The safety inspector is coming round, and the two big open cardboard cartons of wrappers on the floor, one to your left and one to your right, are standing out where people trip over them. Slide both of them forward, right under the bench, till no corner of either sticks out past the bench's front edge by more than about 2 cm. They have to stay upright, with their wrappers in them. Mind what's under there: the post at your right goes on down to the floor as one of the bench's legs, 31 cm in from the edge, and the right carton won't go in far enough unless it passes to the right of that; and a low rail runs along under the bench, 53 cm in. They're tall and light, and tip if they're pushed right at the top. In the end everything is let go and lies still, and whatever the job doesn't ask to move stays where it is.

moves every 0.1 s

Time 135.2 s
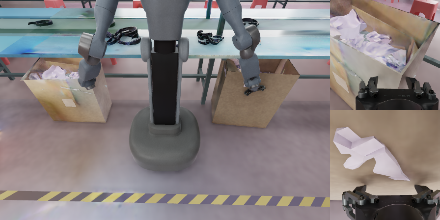C545 R683724518552573545584447489104e601590469 L346702530462558572585490553062e419587441

R500496522504499500500 L501499501
R501496520503499499500 L503500498
R501496518 L504501496
R500496517 L504501496
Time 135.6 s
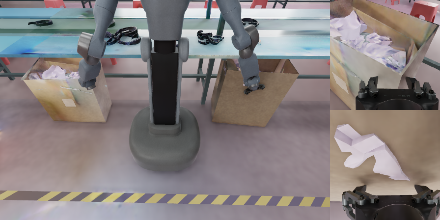C545 R684724522552572546584446489104e601591472 L345701531461557573584489553062e418587441

R500496517 L504502495
R500496517503499500500 L504502495
R500496517503499500500 L505503495
R500496517503499500500 L505503495
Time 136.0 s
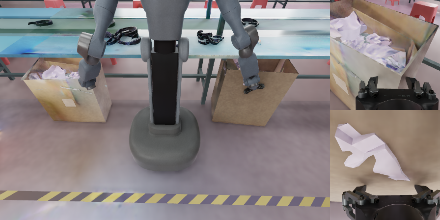C545 R684724524552571547584446489104e601592473 L345701531461556573584490553061e418587440

R500496517503499500500 L505503495
R499496517503499500500 L504503495
R499496516503499500500 L504504495
R499496515 L504504495
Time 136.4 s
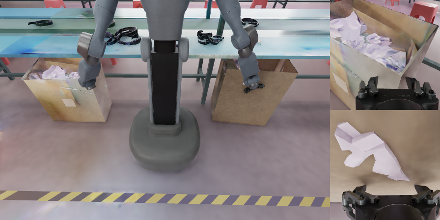C545 R684723526552571547584446489104e600592475 L346701530461557573584489553061e418587440

R499496516 L504503496
R500497517503499499500 L503502498
R499496514503499499500 L502502500
R498496509 L502501501
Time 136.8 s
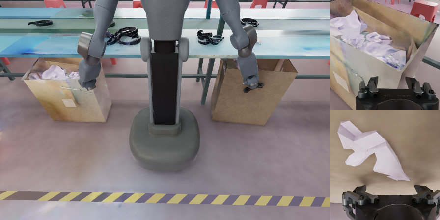C545 R684723527552570548583446489104e600592476 L346702529461557573584489553061e418587440

R499496505 Le495497500
R500497505 Le495497500
R500497505
R500498505
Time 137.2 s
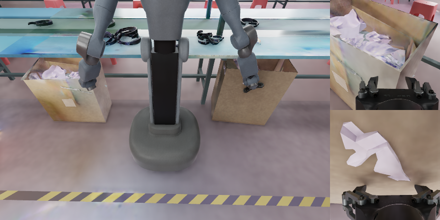C545 R684723527552570549583446489104e600592475 L347702529462557573584489553061e417586440

R500498505
R501498505
R501498505
R500498505
R500498505
R500498505
R500498504
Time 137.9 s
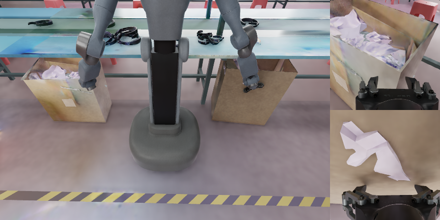C545 R684723527552570549583446489104e600592476 L347702529462557573584489553061e417586440

R500498504
R500498503
R500498503
R501499502
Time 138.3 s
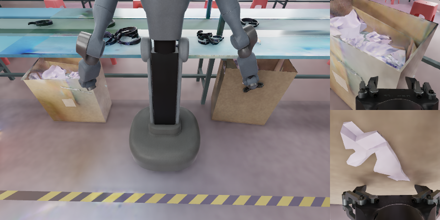C545 R684723528552570550583446488104e600592475 L347702529462557573584489553061e417586440

hold
hold
hold
hold
R499496496 L501496495500500500540
